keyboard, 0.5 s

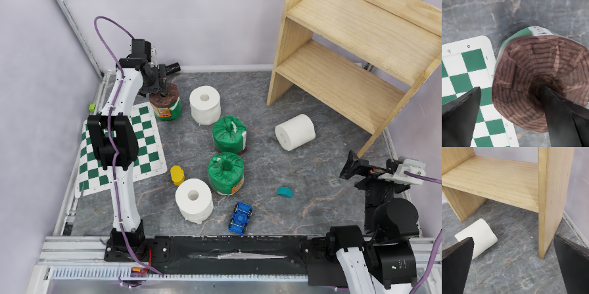R 353 654 329, 24 -5 97, 97 10 -23, 89. L -274 835 706, -5 85 53, 100 0 8, 67. Camera 951, -3 87 49, 100 3 0

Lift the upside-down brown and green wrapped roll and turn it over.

L> x1
